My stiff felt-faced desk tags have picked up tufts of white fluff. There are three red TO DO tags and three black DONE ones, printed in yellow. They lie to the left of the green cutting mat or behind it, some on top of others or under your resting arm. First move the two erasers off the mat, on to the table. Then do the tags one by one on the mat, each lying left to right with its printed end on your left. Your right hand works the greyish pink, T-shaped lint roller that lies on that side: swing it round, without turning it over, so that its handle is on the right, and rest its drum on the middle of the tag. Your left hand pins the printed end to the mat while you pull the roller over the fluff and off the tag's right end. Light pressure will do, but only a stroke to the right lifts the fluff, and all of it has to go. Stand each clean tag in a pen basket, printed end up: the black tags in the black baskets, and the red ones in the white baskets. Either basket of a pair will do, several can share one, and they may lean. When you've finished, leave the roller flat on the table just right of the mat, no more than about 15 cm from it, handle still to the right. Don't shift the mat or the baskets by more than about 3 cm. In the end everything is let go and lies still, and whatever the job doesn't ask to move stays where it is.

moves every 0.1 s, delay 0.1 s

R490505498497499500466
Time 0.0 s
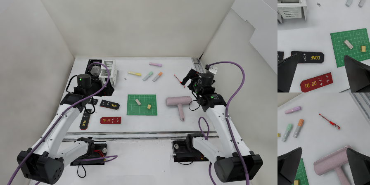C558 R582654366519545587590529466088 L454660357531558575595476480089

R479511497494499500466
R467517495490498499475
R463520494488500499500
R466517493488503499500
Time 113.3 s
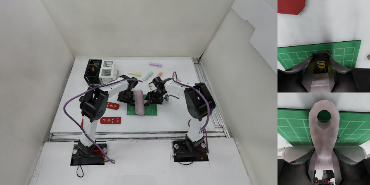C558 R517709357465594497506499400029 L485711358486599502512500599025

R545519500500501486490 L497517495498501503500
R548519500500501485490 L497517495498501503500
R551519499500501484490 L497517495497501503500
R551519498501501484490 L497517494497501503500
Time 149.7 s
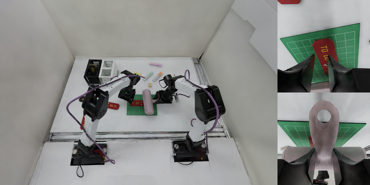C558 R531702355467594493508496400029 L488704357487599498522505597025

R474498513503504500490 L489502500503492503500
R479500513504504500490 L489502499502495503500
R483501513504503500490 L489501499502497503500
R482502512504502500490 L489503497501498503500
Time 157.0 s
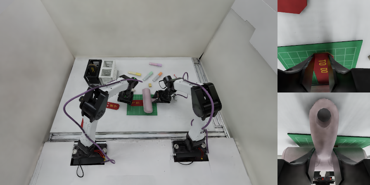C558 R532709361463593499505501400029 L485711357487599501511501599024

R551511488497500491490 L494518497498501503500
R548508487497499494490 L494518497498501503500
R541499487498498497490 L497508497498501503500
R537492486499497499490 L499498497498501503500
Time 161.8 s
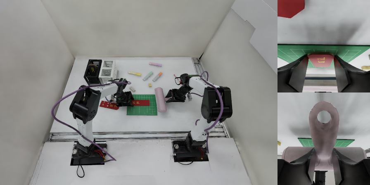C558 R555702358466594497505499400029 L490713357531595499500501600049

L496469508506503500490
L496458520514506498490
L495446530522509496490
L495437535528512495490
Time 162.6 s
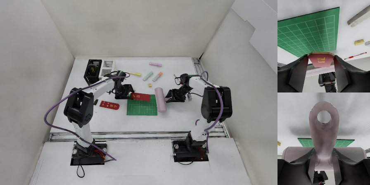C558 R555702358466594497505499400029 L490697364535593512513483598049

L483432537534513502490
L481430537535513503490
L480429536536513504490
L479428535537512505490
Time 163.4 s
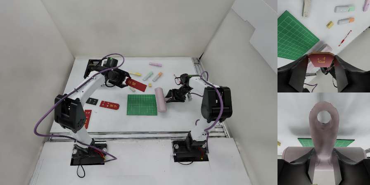C558 R555702358466594497505499400029 L484670379537582544540443572049

L471427530537509512490
L469427529537509513490
L468427528537508515490
L467428527537507516490
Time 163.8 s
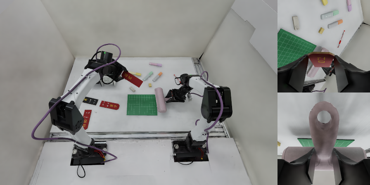C558 R555702358466594497505499400029 L478658385534574558553434553049

L466429526536506518490
L464430526536506519490
L462431526535505521490
L461433526534504522490
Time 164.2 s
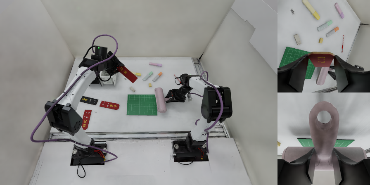C558 R555702358466594497505499400029 L472648390530566569568434533049

L460436526533504523490
L460439526531503524490
L459446528529503526490
L459452529527502527490
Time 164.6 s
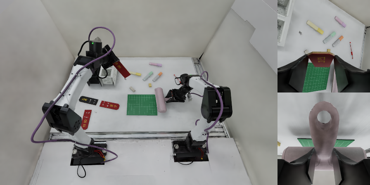C558 R555702358466594497505499400029 L465641395524559577580443518049

L459464533524502529490
L458476536520502530490
L459491539516502530490
L461496538513501529490
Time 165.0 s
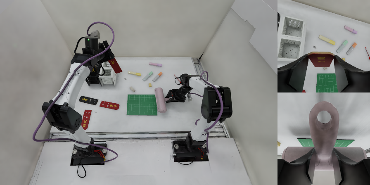C558 R555702358466594497505499400029 L458636401517552584592462505049

L467492531513501523490
L471487527512500519490
L475483523512500515490
L476482522512499512490
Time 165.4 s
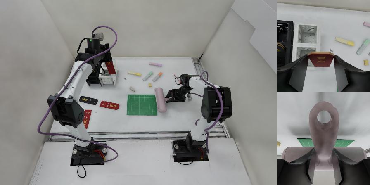C558 R555702358466594497505499400029 L451645408509556583599485499049

L477483521511499510490
L480480518511498507490
L481479517511498506490
L482477516512497505490
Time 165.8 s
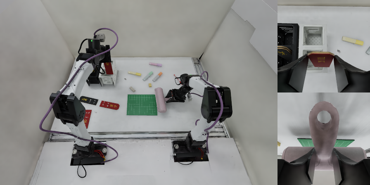C558 R555702358466594497505499400029 L449649410507557582600493497049

L482477517512497505490
L482479517511497505490
L482482517510497505490
L482482516510497505490
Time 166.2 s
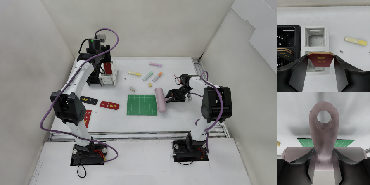C558 R555702358466594497505499400029 L448650411505557582600497496049

L482480514510497504490
L483480513510497503490
L483480513510496503490
L483480513509496503490
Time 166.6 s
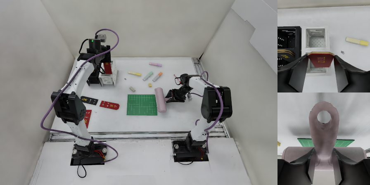C558 R555702358466594497505499400029 L448650412505557582600498495049

L483480512509496502490
L485481511509497502490
L491482509508498501490
L498484506506499500490
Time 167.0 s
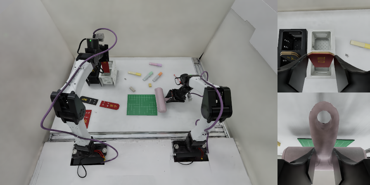C558 R555702358466594497505499400029 L444649414502555584600501498049

L503488502504500499490
L504492500
L504496499
L504498498
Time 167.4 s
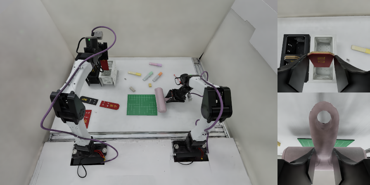C558 R555702358466594497505499400029 L443646416500550587600502499049

L504498497
L503498497
L502498497
L501499498
L501499498
L501499498
L501499498
L500499498
L500499498
L500498498
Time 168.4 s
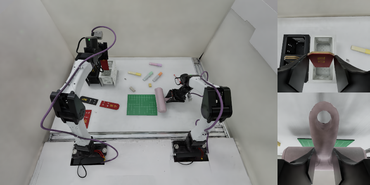C558 R555702358466594497505499400029 L443646416500550587600501499049

L501499498
L500499498
L500498498
hold
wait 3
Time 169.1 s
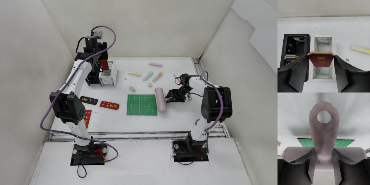C558 R555702358466594497505499400029 L443645415500550587600501499049

hold
L501507501500501500490
L503513501500502500490
L503525501
L503535501
L503542503
L503541505503502500490
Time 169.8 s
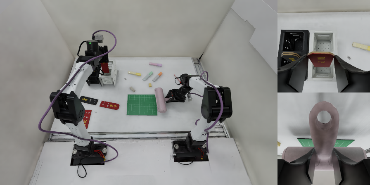C558 R555702358466594497505499400029 L443653414500552585600501499049

L503535506504502500490
L503519507505502500490
L503512507506502499490
L502511507506502499490
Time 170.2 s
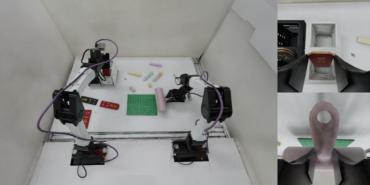C558 R555702358466594497505499400029 L442664413500553585600501499049

L502518504504502500490
L503519503
L503515504502502500490
L503513504
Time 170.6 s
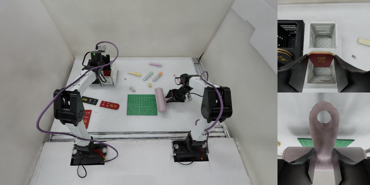C558 R555702358466594497505499400029 L443668414500552586600501499049

L502515504
L503519502
L502521502
L503521502
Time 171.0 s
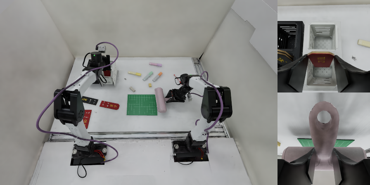C558 R555702358466594497505499400029 L443669414501550587600501499049

L502518502
L503517502
L502517502
L503517502
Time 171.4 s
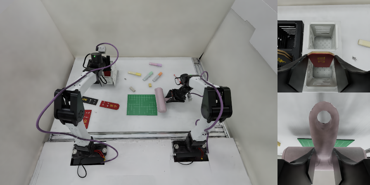C558 R555702358466594497505499400029 L443669414501549587600501499049

L502517501
L503517501
L502517501
L502514502
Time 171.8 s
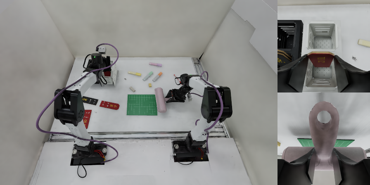C558 R555702358466594497505499400029 L443671414501549587600500498049

L501511502
L500507501
L499503500
hold
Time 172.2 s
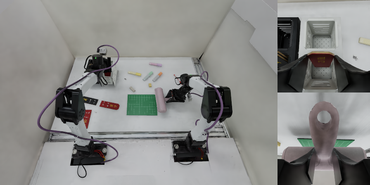C558 R555702358466594497505499400029 L443674415502550587600500498049

hold
hold
L500499500500500500518
L500499500500500500518
